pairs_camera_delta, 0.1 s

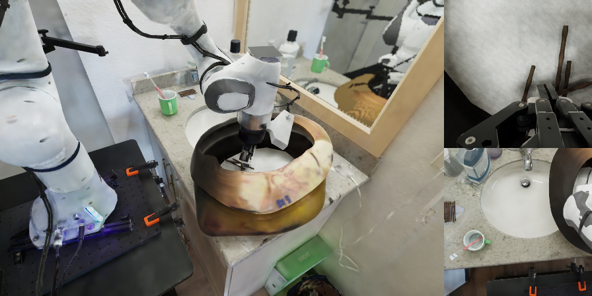R 80 48 710, -3 72 69, -35 64 -68, 5. Camera 565, 3 -72 -69

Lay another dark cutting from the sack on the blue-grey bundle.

position x=+1 y=-34 z=-39 rotation rx=-0.8 ry=+5.0 rz=+5.4 grip=-4
